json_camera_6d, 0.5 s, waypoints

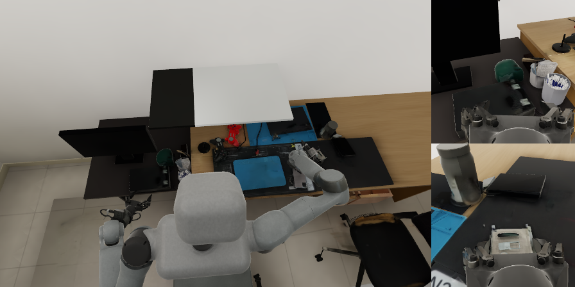R 662 77 1461, 68 -3 73, 49 77 -42, 77. L -388 269 1223, 18 -41 89, 98 19 -11, 89. Camera 1328, -1 -48 -88
{"right": {"position": [0.662, 0.077, 1.461], "rotation": [0.545, -0.640, -0.541, 0.485, 0.767, -0.420], "gripper": 0.077}, "left": {"position": [-0.388, 0.269, 1.223], "rotation": [0.122, -0.890, -0.438, 0.976, 0.189, -0.111], "gripper": 0.089}}

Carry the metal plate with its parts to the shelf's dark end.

{"right": {"position": [0.659, 0.072, 1.451], "rotation": [0.546, -0.640, -0.541, 0.486, 0.768, -0.418], "gripper": 0.060}, "left": {"position": [-0.388, 0.269, 1.223], "rotation": [0.122, -0.890, -0.438, 0.976, 0.189, -0.111], "gripper": 0.089}}
